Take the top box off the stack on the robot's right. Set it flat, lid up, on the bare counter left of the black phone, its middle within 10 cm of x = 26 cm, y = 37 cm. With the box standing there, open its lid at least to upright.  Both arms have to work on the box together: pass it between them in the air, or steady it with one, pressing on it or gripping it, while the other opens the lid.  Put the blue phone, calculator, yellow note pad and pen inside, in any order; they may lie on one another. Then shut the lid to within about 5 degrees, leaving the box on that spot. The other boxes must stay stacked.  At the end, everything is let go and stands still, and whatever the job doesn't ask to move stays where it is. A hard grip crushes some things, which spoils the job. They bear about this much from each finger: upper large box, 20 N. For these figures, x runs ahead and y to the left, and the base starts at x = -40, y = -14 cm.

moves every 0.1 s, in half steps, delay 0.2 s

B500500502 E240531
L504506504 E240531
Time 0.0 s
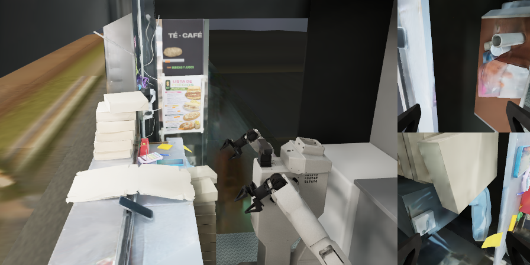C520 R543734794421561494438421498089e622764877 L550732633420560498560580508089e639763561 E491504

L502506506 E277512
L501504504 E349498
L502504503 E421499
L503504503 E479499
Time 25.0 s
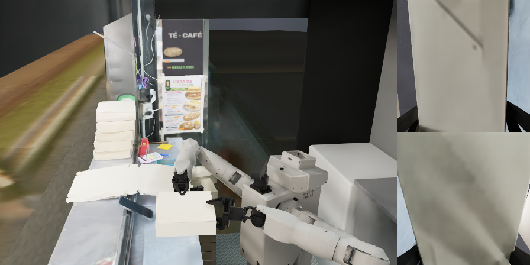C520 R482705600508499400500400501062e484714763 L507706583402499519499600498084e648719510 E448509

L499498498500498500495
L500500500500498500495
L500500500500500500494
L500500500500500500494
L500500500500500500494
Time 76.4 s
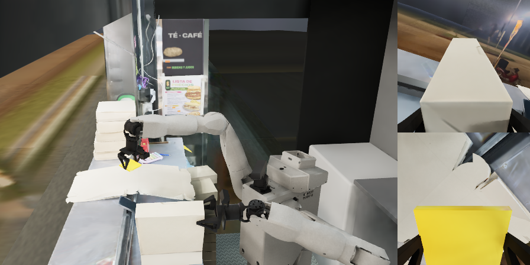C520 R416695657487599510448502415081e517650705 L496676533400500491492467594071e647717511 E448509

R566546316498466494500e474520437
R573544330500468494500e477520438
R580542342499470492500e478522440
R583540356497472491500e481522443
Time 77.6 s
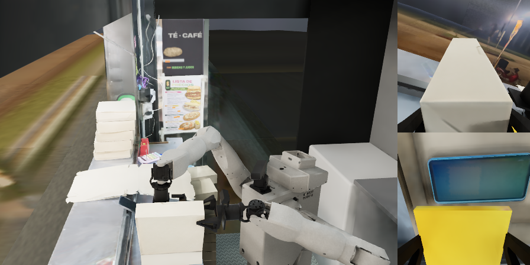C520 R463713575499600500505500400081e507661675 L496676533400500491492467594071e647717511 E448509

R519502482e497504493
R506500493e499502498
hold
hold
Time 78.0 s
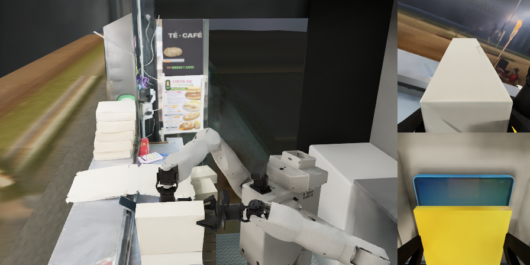C520 R468714571500600499509499400081e506662673 L496676533400500491492467594071e647717511 E448509

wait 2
R497546499e487510500
R497628499e468524506
R504658505e459532505
R504606511506498493500e472524500
R503532507
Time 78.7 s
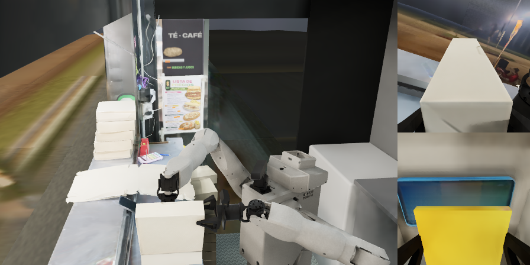C520 R468731570499600497508497400080e503664673 L496676533400500491492467594071e647717511 E448509

R498494501
R501496502
hold
hold
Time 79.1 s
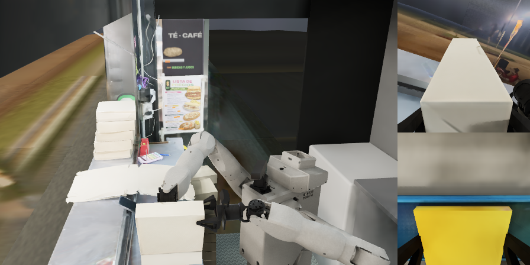C520 R468736571500600499508499400080e500667673 L496676533400500491492467594071e647717511 E448509

hold
hold
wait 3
R500500500500500500514
R500500500500500500510
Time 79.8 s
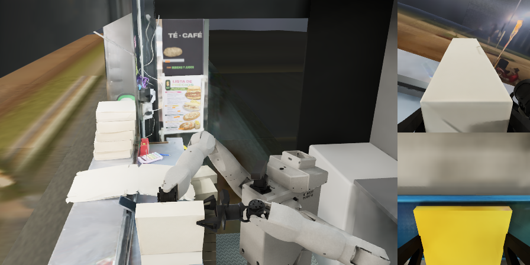C520 R468736571500600499508499400080e500666673 L496676533400500491492467594071e647717511 E448509

R500500500500500500508
hold
hold
hold
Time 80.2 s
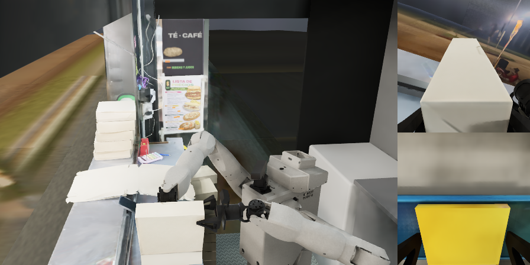C520 R468736571500600499508499400089e501666673 L496676533400500491492467594071e647717511 E448509

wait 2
R500456500
R500412500
R499388509
R504386522
R501434519e526476514
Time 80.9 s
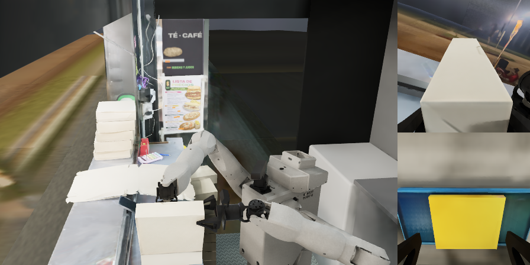C520 R468724572501600500508500400089e502665674 L496676533400500491492467594071e647717511 E448509

R496476508e518486502
hold
R506510493
R505510496
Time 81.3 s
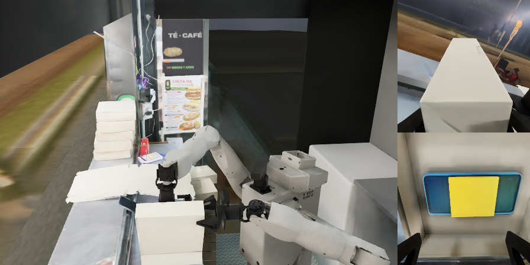C520 R467713576499600498507498400089e506661677 L496676533400500491492467594071e647717511 E448509

R502504499
hold
hold
R496500501e502500499
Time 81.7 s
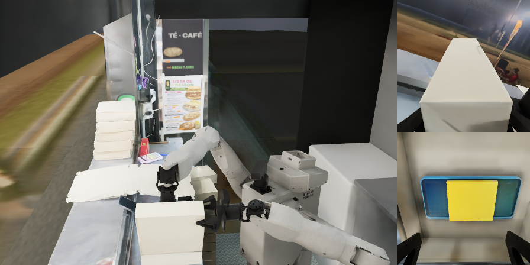C520 R468714575500600499508499400089e506661677 L496676533400500491492467594071e647717511 E448509

R492500507500506500500e503498503
R484502514500510500500e505494507
R477502524498516501500e509490512
R469502533498522501500e513486519
R462498542498526501500e515484522
R454496549496530501500e518482525
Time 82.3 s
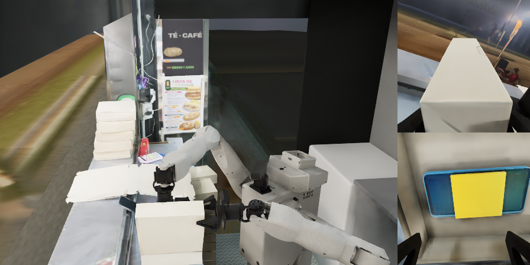C520 R463716579500600498498498400089e507660678 L496676533400500491492467594071e647717511 E448509

R447496558494534502500e520480531
R440494569494538502500e523478534
R436488579493542503500e527476539
R430484592491546503500e529474545
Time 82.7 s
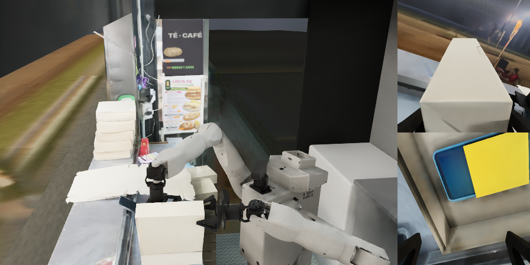C520 R452717590499600496474496404089e511656683 L496676533400500491492467594071e647717511 E448509

R428480604489550504500e533474548
R424476618488552507500e536472551
R425472630486556509500e541472553
R427468642485558510500e544474554
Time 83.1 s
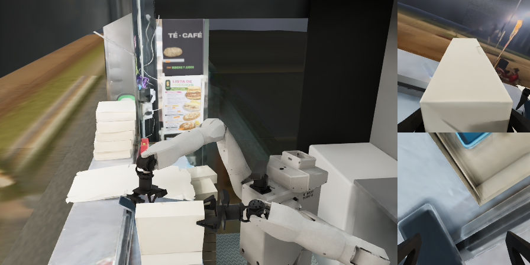C520 R436715611493599490442488419089e516651692 L496676533400500491492467594071e647717511 E448509

R429464654485560510500e544476556
R436462667485560510500e546478555
R444462681483562511500e549480557
R454462692481564511500e554482559
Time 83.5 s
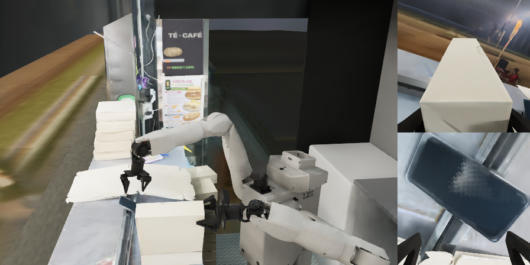C520 R420709643481597486415476453089e525646702 L496676533400500491492467594071e647717511 E448509

R466462701481564511500e554484559
R480466706483564511500e556486558
R494472709483564511500e558490558
R510478712481564511500e557492556
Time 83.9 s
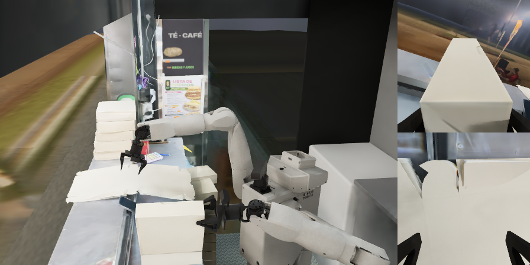C520 R410703684466593487406465501089e535643713 L496676533400500491492467594071e647717511 E448509

R525486711480564510500e559494555
R538494706481562507500e556498554
R550502697483558506500e553500551
R561510687482556504500e553502546
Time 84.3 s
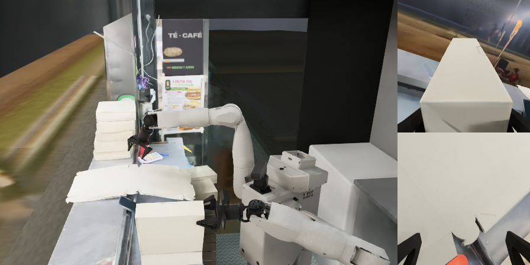C520 R414699729454589494420462547089e546642723 L496676533400500491492467594071e647717511 E448509

R571516674482552504500e552504543
R574522658484548504500e550506541
R578526642484546502500e546506536
R576530625485542501500e540508534
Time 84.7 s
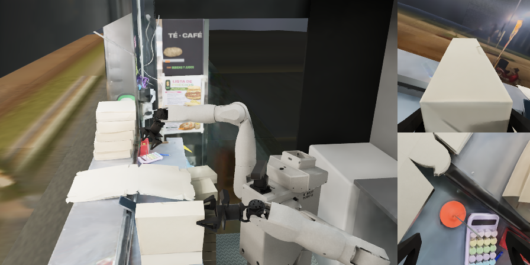C520 R427702767451587504447466578089e556642732 L496676533400500491492467594071e647717511 E448509

R574532607487536499500e536508529
R566530586487532499500e531508527
R558528570489526500500e527506522
R548526555491520499500e523506517
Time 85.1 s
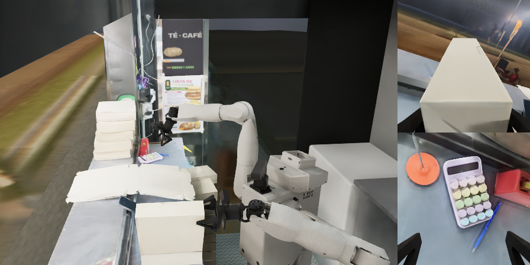C520 R442708791453588509471474592089e563643737 L496676533400500491492467594071e647717511 E448509

R535520538494514500500e516504513
R518512521496508500500e509504507
R508506505e503502503
hold
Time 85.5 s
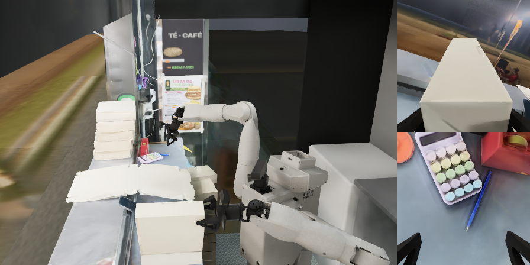C520 R450711800454588511481478596089e566644740 L496676533400500491492467594071e647717511 E448509

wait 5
R492524512493514494494
R483546523486526486494
R476562532487530481488
R473568531487530481488
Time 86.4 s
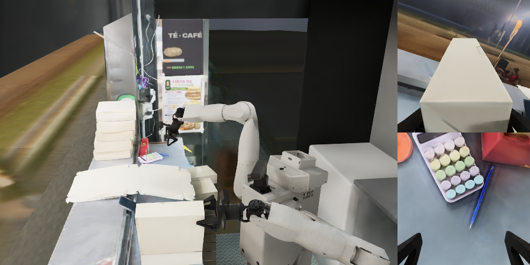C520 R449714801458590509489485598083e562645741 L496676533400500491492467594072e647717511 E448509

R475562531487532481488e400514495
R478556534487530481488e398516489
R485538523493520486488e421510482
R486534514497512493488
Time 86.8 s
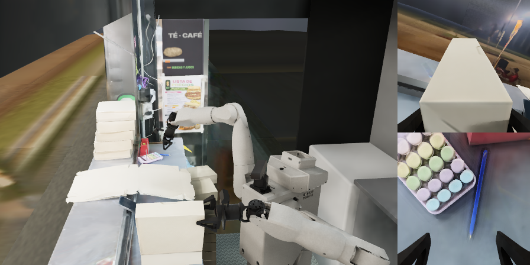C520 R445727807472596507510496599063e548647743 L496676533400500491492467594072e647717511 E448509

R492538507496510495488
R496536512498508494488
R498532511498506494488e460510491
R497526510498506494488e461508487
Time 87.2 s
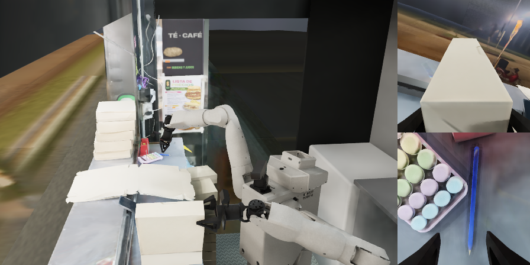C520 R443733808476597505517499599043e537649741 L496676532400500491492467594072e647717511 E448509

R498520505500504496490
R494514500500500500495
R498512501
R501510502
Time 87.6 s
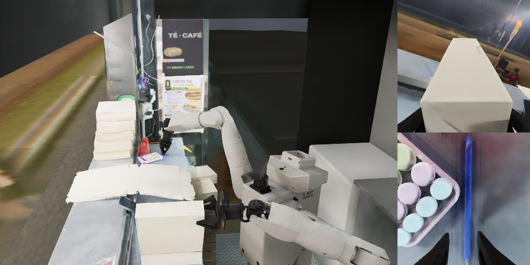C520 R442738809479598505520500598028e532651741 L496676532400500491492467594072e647717511 E448509

R501512502
R501514502e489502493
R501512502e491500493
R501506504
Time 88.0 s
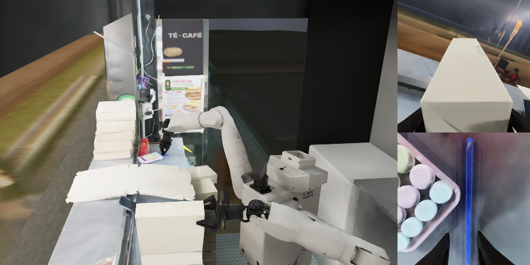C520 R442739810478597505520500598028e532651741 L496676532400500491492467594072e647717511 E448509

hold
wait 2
R498500501503500501494
R498500501503500501494
R500500500500500500488
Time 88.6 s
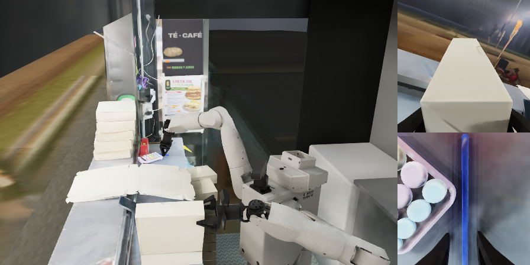C520 R442740810478597505520499598025e531651740 L496676532400500491492467594072e647717511 E448509

R502500499500500500488
R500500500500500500490
R500500500500500500494
R500500500500500500495
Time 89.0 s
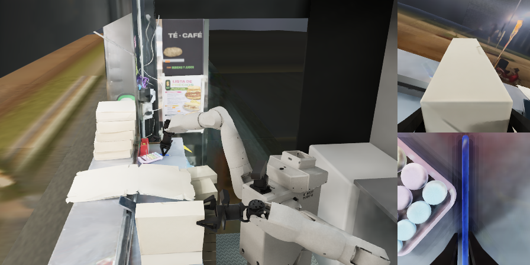C520 R442740810478597505520499598007e531651740 L496676532400500491492467594072e647717511 E448509

hold
hold
hold
R500500500500500500504
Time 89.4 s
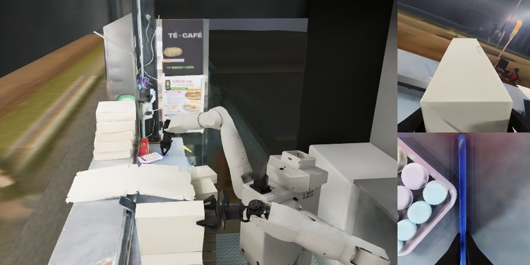C520 R442740810478597505520499598005e532650740 L496676532400500491492467594072e647717511 E448509

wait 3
R503460497500496500500
R508420493
R514396486503488501500
R519384482503482503500
R526392478501480504500e526476450
R528400477501478504500e514478441
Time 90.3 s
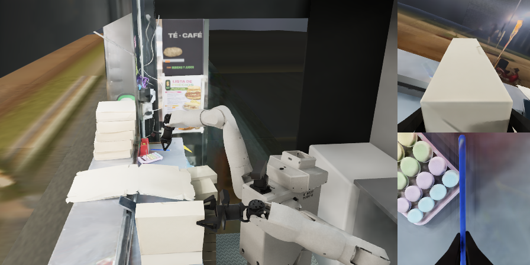C520 R446725807480598503512499599005e536648736 L496676532400500491492467594072e647717511 E448509

R533402479506478500500
R525400469503476501500
R529400474503476501500
R532400477501478504500e528488472
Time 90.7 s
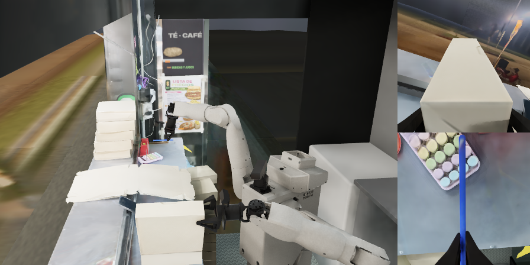C520 R451706801479598499495500600005e542644729 L496676533400500491492467594072e647717511 E448509

R519438489501488504500e513492478
R506476498
hold
R499508503
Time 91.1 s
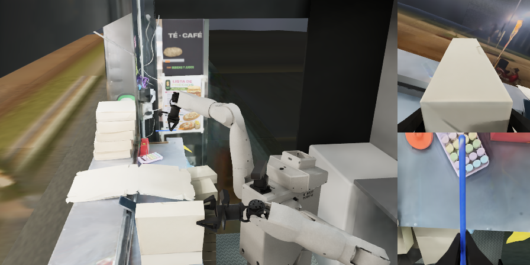C520 R456691798476597498486499599005e546642725 L496676533400500491492467594072e647717511 E448509

R501504502
hold
hold
hold
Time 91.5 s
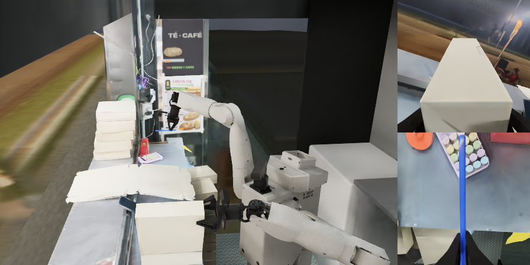C520 R455693798477597497485499599005e545642725 L496676533400500491492467594072e647717511 E448509

R497500497e497500499
R489502487500496500500e497500499
R477504472500494500500e495500498
R462506456500490500500e493500494
R455508442500488500500e491500493
R448508428500484500500e490500491
R442510413498482501500e489500487
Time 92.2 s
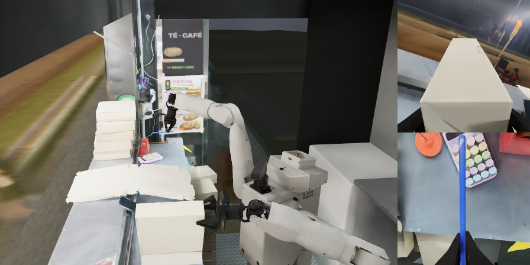C520 R448694790477597496478499598005e544642724 L496676533400500491492467594072e647717511 E448509

R437508400498482501500e488500485
R437510387500480500500e489500483
R437512370500476500500e489500481
R441512358500474500500e490500478
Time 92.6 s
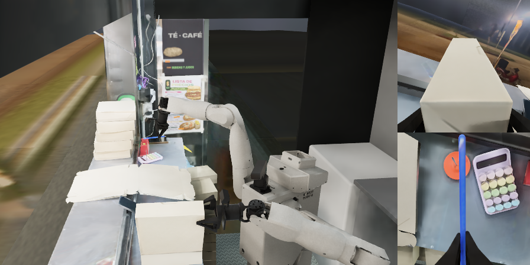C520 R436696770478597492464499593005e542642722 L496676533400500491492467594072e647717511 E448509

R445512346498474501500e489500476
R452514336498472501500e488500474
R462516329500470500500e490500472
R473516318500470500500e490500472
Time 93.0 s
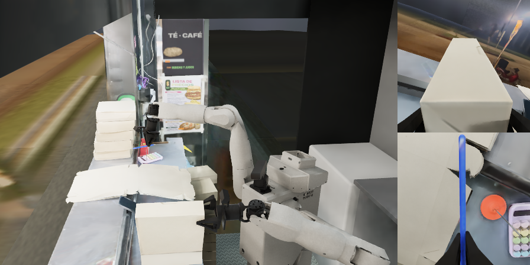C520 R424699738479597487446499584005e539642717 L496676533400500491492467594072e647717511 E448509

R483516312500470500500e491500471
R497514309500468500500e491500469
R512516308500468500500e493500469
R524518307499468498500e493500469
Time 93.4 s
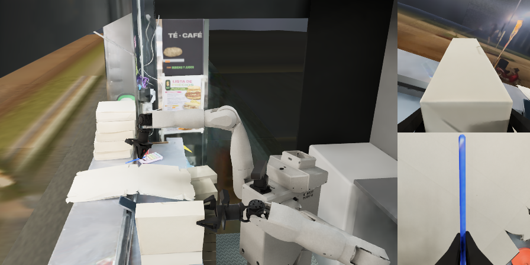C520 R419702699482597483427499568005e537642712 L496676533400500491492467594072e647717511 E448509

R539518311501468497500e494500466
R549518317502468499500e496500465
R564518323502468499500e499500468
R574516332502470499500e500500470
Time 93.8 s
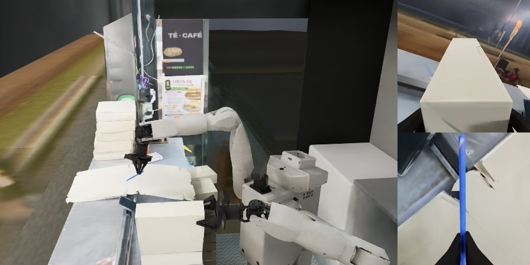C520 R427706659487597479413499548005e535642706 L496676533400500491492467594072e647717511 E448509

R583516343502470499500e500500470
R589518354501472497500e501500470
R593516365501472497500e502500471
R595516377502474499500e503500473
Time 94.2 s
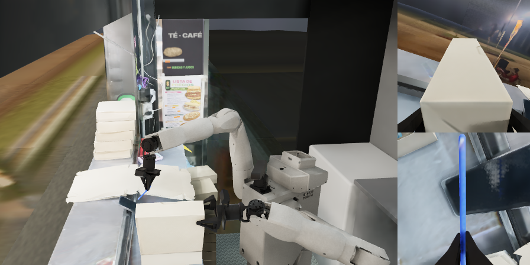C520 R444709624493597477404499527005e535642699 L496676533400500491492467594072e647717511 E448509

R596514392502476499500e504500477
R595512405502478499500e505500479
R587512419500480500500e506500481
R581512431500482500500e504500483
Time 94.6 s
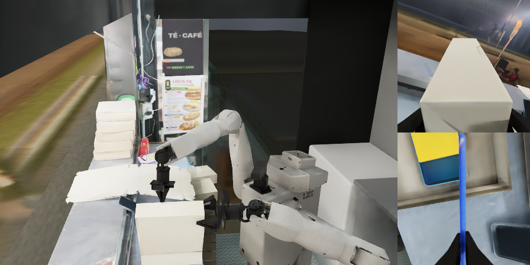C520 R464711601497597477400499508005e536643694 L496676533400500491492467594072e647717511 E448509

R575510444502484499500e505500485
R564508455502486499500e503500486
R549506467502490499500e502500489
R535506479502494499500e502500493
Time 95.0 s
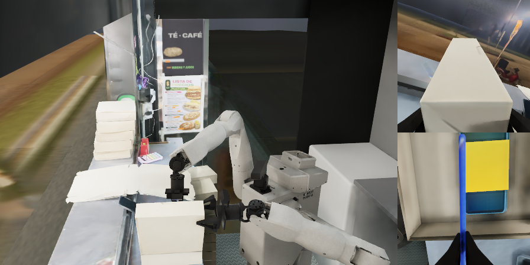C520 R480713588500597477400499495005e536643691 L496676533400500491492467594072e647717511 E448509

R521504488e500500496
R507502495e501500497
hold
hold
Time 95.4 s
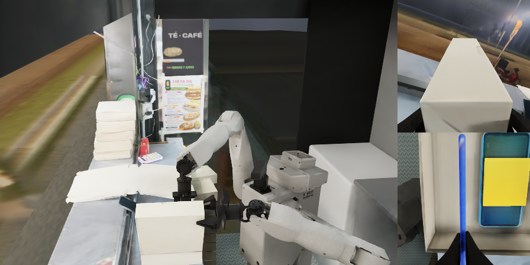C520 R485713584501597477400499492005e537643690 L496676533400500491492467594072e647717511 E448509

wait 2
R501530497500498500500e503500490
R501594497e509502467
R503648501e514504446
R507636508e512506446
R508570505e506504470
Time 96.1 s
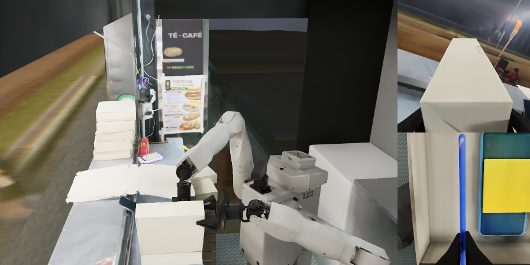C520 R484727584500597476400498492005e538643686 L496676533400500491492467594072e647717511 E448509

R502514499
R497488497
R497492499
R497494499
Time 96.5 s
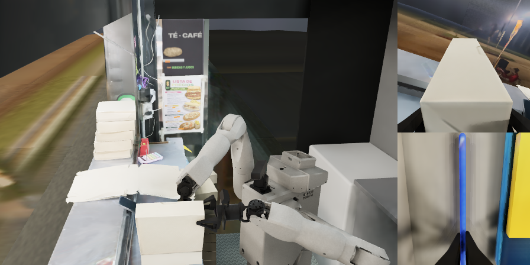C520 R485739585502598479400500492005e538644680 L496676533400500491492467594072e647717511 E448509

R497494499
hold
hold
hold
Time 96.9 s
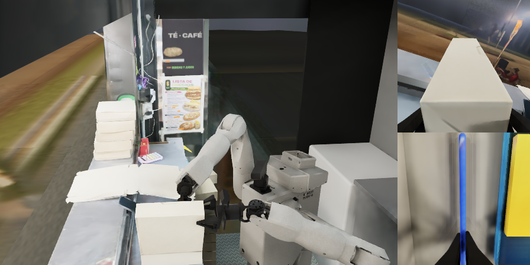C520 R485738585502598479400500491005e539644681 L496676533400500491492467594072e647717511 E448509

hold
hold
R500500500500502500540
R500502500500502500540
R502502499500500500540
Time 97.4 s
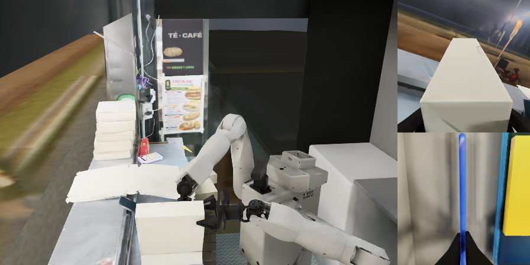C520 R485738585501598478400500492016e539644681 L496676533400500491492467594072e647717511 E448509

R503502501500500500540
R503502501500500500540
R500500500500500500525
R500502500500500500509
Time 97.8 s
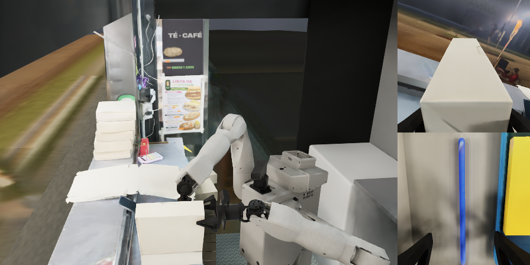C520 R485737585501598478400499492080e539644681 L496676533400500491492467594072e647717511 E448509

hold
hold
hold
R500454500
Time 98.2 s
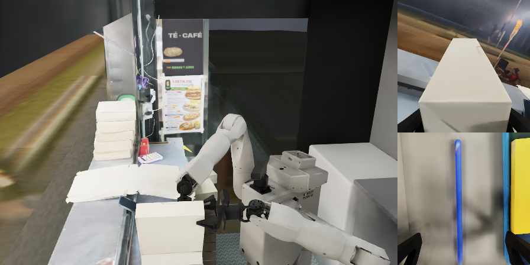C520 R485737584500598478400499492088e540643682 L496676533400500491492467594072e647717511 E448509

R500406500
R498378511
R498374524498502505500
R499426520
R496474506
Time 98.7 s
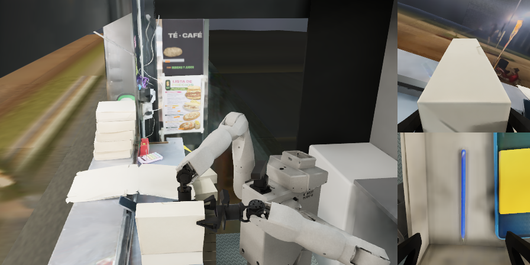C520 R486718587502598478400500491088e542642685 L496676533400500491492467594072e647717511 E448509

R498504501
R498510501
R498504501
hold
